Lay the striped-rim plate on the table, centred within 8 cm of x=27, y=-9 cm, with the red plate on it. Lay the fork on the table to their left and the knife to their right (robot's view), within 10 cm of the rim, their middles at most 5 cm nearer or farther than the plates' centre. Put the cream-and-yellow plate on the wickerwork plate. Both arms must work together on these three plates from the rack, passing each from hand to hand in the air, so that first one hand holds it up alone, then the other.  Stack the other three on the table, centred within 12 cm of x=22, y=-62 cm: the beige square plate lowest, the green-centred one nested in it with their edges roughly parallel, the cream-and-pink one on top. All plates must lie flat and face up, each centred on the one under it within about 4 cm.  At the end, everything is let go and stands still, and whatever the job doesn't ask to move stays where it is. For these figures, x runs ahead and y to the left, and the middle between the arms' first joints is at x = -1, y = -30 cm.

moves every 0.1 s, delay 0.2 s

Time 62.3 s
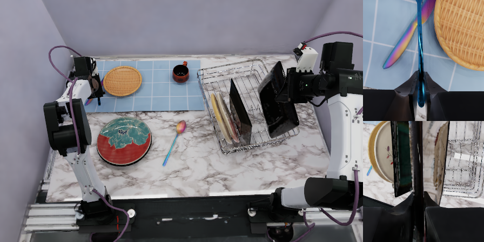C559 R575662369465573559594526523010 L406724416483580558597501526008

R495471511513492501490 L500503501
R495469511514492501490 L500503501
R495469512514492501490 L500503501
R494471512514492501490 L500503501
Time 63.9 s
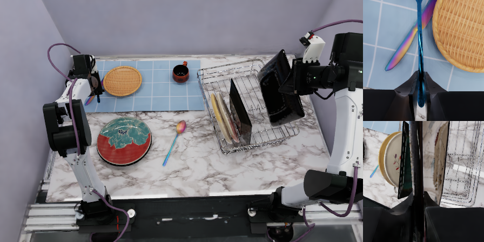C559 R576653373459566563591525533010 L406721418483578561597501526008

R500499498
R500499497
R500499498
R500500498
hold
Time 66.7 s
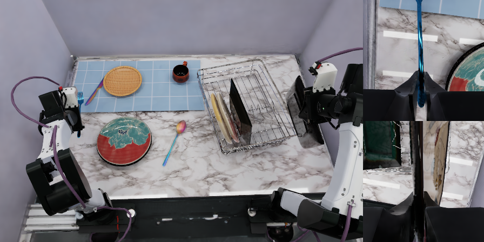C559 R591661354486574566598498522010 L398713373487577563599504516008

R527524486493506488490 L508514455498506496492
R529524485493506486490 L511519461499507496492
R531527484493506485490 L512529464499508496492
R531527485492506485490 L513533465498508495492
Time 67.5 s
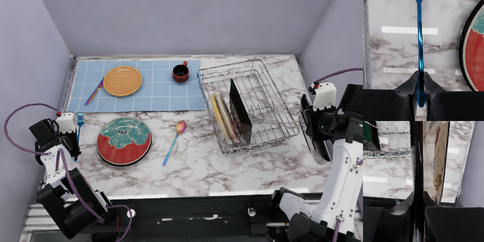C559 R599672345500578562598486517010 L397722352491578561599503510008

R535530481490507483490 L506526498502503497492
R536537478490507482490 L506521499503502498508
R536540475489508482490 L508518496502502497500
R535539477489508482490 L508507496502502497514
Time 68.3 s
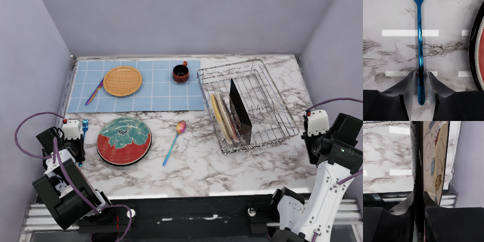C559 R608692333520581555595469511010 L397733352493577563600504507020

R521508494494505490490 L509482494500501495500
R519509492493504491490 L509483494499501495500
R518509491492505491490 L510489492498501495500
R518509491492505492490 L511496490497501494500
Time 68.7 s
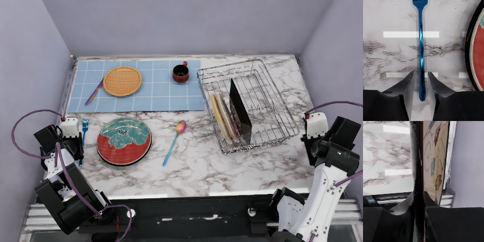C559 R610694333524580555593466510010 L397728353492576565600505507020

R517508491492505492490 L511497490498501494500
R516507492493505493490 L510496492498501494500
R516506492493504493490 L509493493499501495500
R515506492493504494490 L509491494499501495500
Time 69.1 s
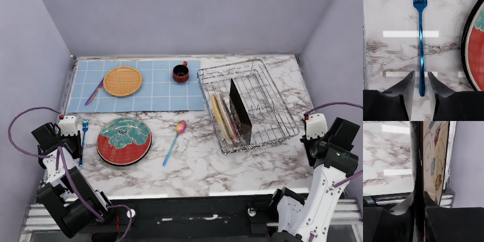C559 R610695333524580555593465510010 L397726352492577564600504507020

R515507492493504494490 L509494494499501495500
R514506492493505494490 L509498493499501495500
R513504493494505494490 L510501493499501495500
R511501494496504495490 L510502493499501495500
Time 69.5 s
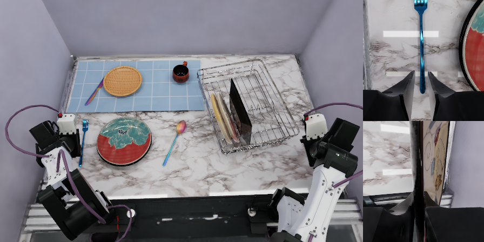C559 R611696333525580555593464510010 L397723352492577564600504507020

R508500496497503496490 L509502493499501495500
R504500498498501498490 L509502494499501495500
R502500498 L508501495500501496500
L506502496
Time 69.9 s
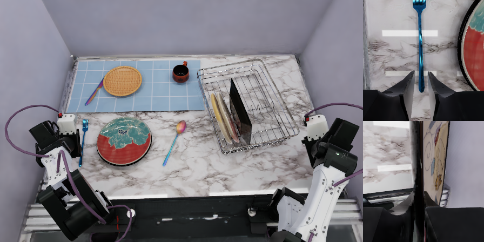C559 R614696332531580551591460508010 L398723352493577563600503507020

L504502497
L502503497
L502504497
L502504498
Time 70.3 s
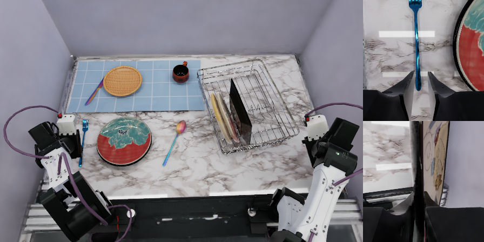C559 R614696331532580550591459508010 L399722351496577564600501506020

L501504498
L501504498
L501503499
L500502499
hold
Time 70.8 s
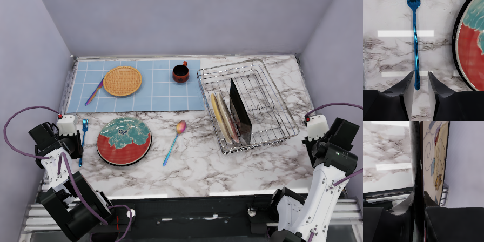C559 R614696331532580550591459508010 L400723351496577564600500506020

hold
R500503500500500501507 L499497506499502500500
R502507500 L498493512499503500500
R503515501 L496489527499506500508
R503523502 L494482540500508501508
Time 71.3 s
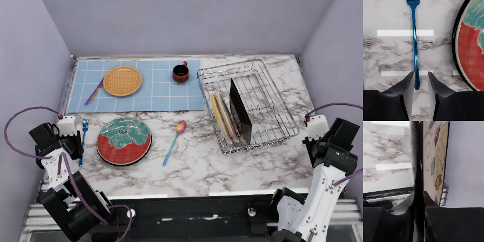C559 R615696331532581550591459508011 L400723351497577563600499506020

R503523504 L493479544501509501506
R498523503501499501500 L493483545501508501506
R494522503501499501500 L494487545500508501506
R489524502501499502500 L495490549500508500505
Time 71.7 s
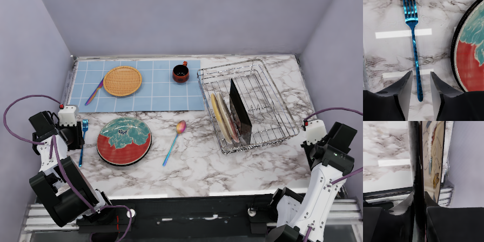C559 R615703330530583546592462508011 L398721360502578562600499498028

R483526498500500502500 L496492551501508500506
R477532493497501505500 L496493551501508500506
R473536489495503506500 L497494551501508500500
R477531489495504508500 L498494538502506501500
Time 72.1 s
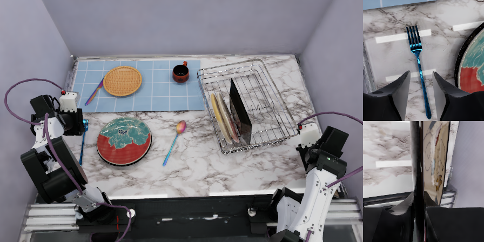C559 R614708330532582548590459511011 L396720374507579561600498491036

R477533488495506510500 L499495538502506500505
R475535487494506511500 L500496539502506500505
R473540485494505511500 L498496548502507500500
R472542483492505512507 L500498552502507500500
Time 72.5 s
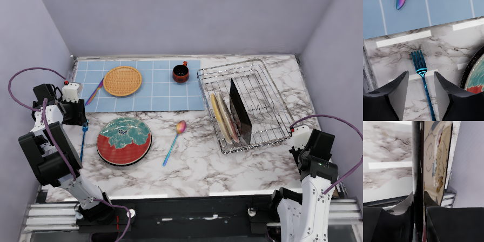C559 R612711331536579550588454511011 L395721385511579560599498485041

R473542481492505512500 L502500550502507500500
R474543481491505513507 L502500549502507500500
R473546479491505513500 L503501549502508500500
R473547478490505513507 L502501550502508500500
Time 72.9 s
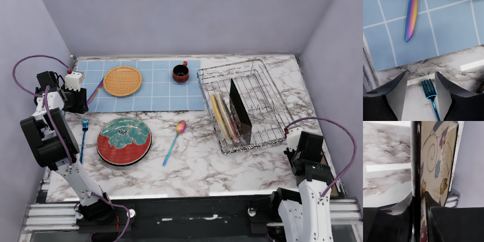C559 R609715332538577551587451510014 L394722400514579560598499479042

R474546477489505513500 L503501545501507500500
R474548477489507513507 L504501537501506500500
R474550478488508513500 L506500529500505499500
R475551479488508514507 L505499518500504499500
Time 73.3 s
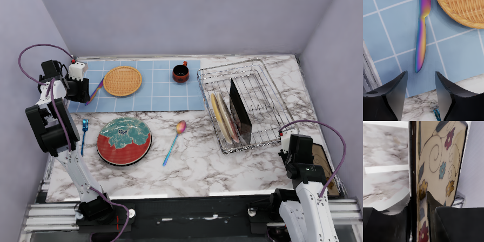C559 R607719332539576552586450509018 L393723413517578561596500473042

R477548480488509513507 L505497511500503499500
R479539478489508513520 L505497505
R480534476489506512519 L504496505
R479517474489505515517 L504496506
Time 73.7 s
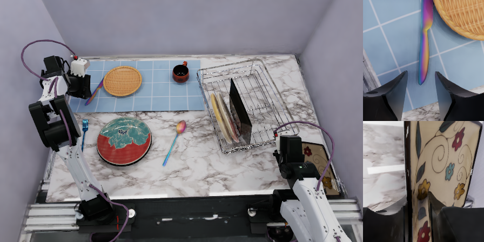C559 R604725334540577551587450507022 L393725419519578560595500470042

R479499476490505515500 L504495507
R478484479489504517500 L503496506
R476471484490504517500 L503498503
R477473484489503517500 L502501501
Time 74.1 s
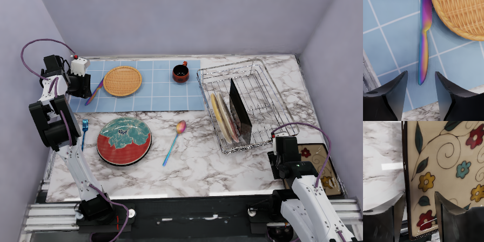C559 R598728333530582548592462507043 L393724420519578560595500469042

R475480481485501517495
R475485481482500516495
R474481485482500516500
R478490483484501513500
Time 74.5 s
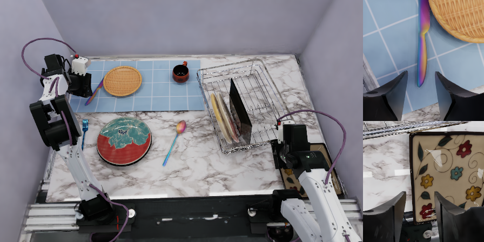C559 R594713338521583552596473506040 L394724420520578560595499469042

R477489484485500512500 L499498501
R476488485485500512500
R474480491485499513500
R479488489485500511500
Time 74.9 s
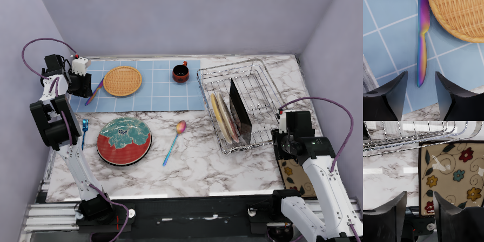C559 R589704342513585550598481508038 L394724420520578559595499469042

R479490488485500512495
R477490487484499512495
R474481493485499513495
R476486491486499511500
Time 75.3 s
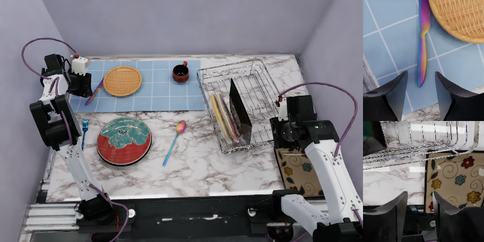C559 R585696347506587549599487510036 L394724420520578560595499469042

R476489490486499511500
R475490490486499511500
R473484496487498512500
R475488494487499511500
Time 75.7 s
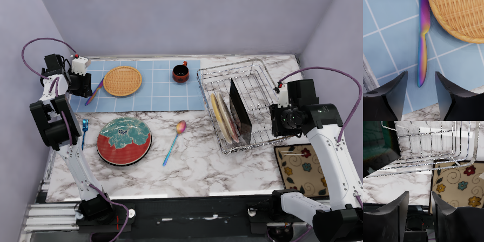C559 R581687354499587549599494513032 L394724420520578560595499469042

R472491495486499512500
R469494495485498512500
R465491500486498512500
R470496495486498511500
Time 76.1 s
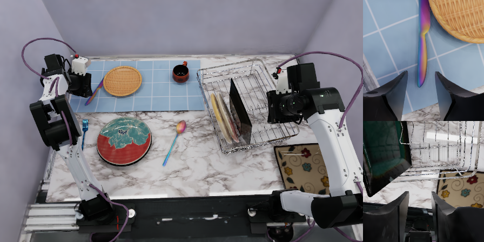C559 R575678361492586551599500516032 L394724420520578560595499469042

R469501492486499510500
R470505490485499510500
R469507491485499509500
R471508491485498509500
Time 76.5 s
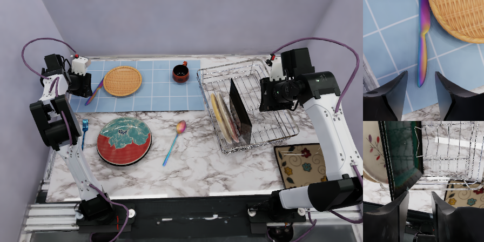C559 R568673368484584551598506519032 L394724420520578560595499469042

R476510488486499508500
R481509485486500506500
R482510484487500506500
R483510485488500505500
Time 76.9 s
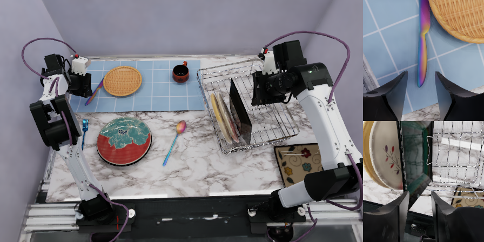C559 R561672372479584550597511522032 L394724420520578560595499469042

R484512484487500505500
R485511486488500505500
R484510488489500505500
R485510488489500505500
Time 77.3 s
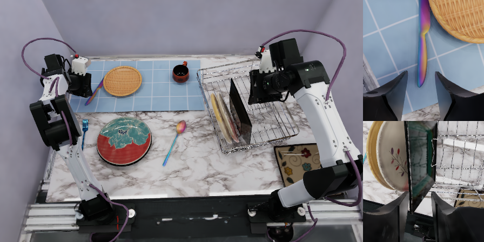C559 R559671373478584549597513522032 L394724420520578560595499469042

R486509486489500505500
R489510485489500504500
R490510483489500504500
R491510482489500504500
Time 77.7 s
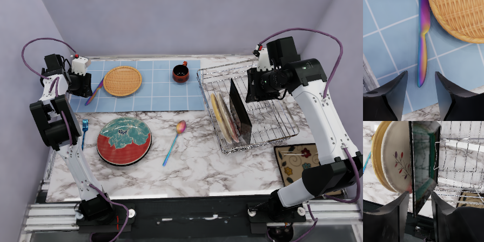C559 R557671375476584549596514523032 L394724420520578560595499469042

R491511482488500504500
R491511482488500504500
R493511483489500503500
R496509484490500501500
R499506487493501500500
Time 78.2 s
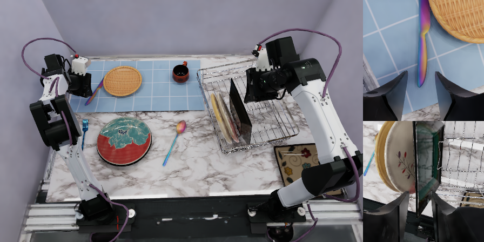C559 R555672374474584547596517523032 L394724420520578560595499469042

R501504491495501499500
R502502495
R502501499
hold
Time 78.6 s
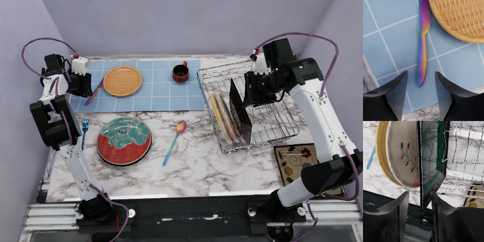C559 R554674370473587541596520521032 L394724420520578560595499469042

R501499502
R501499502
R501499502
R501499502
R501499502
R501499502
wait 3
R498506505501499500500 L502506502501501500500
R496513508501498500500 L503512505501502500500
R492525514501498500495 L506524510500505500500
R489539517499497500495 L508536514500507500500
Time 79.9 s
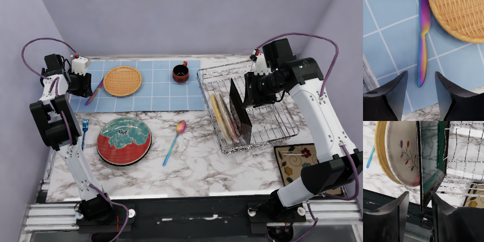C559 R554673370473587541596520521032 L394724420520578560595499469042

R491534514 L509533512500506500500
R490535517 L509527512501505500500
R489534518 L507516512503504500500
R490532515 L505512512504503500500
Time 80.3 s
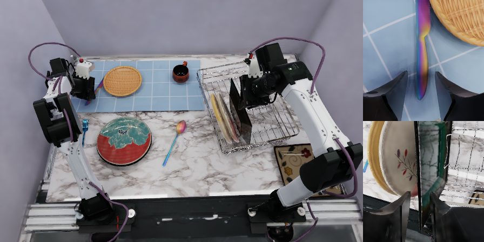C559 R552682374473588540596520521028 L395733422522579557594498465042

R492528512 L505513510503503500500
R495517508501500500494 L505512507
R497510504501500501494 L505512505
R498508501 L506512503
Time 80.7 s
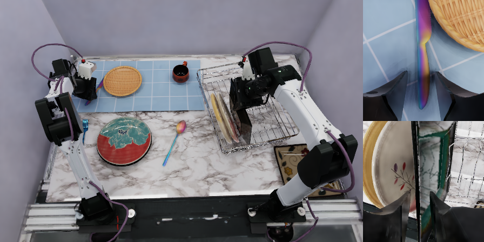C559 R549689378472587540595520523027 L395735425522578559593500464042

R500508498 L506512502
R500508497 L506512501
R501509496 L506512500
R501507496498500499491 L505512500499501499488
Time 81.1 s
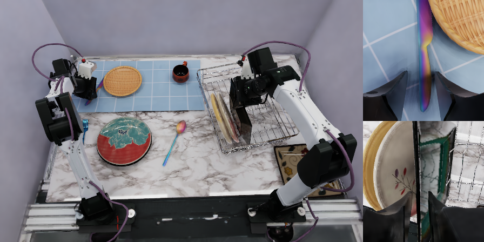C559 R549690380472586542595520524022 L395735426522577560593501464042

R500503498499500500491 L505512498498501499488
R500500500500500500494 L504511497497500499491
L501511495497499500500
L500511494496499500500
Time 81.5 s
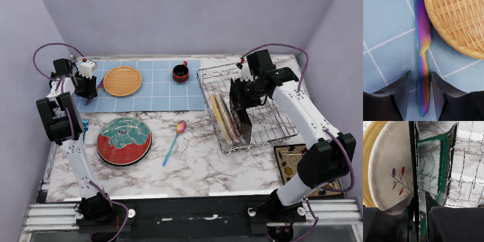C559 R549692379472587540595520523014 L396735427524575561592501462032

L500511493496499500500
R500500500500500500486 L500511493496499500482
R500500500500500500486 L500511493496499500482
R501500500500500499490 L499511493496499500487
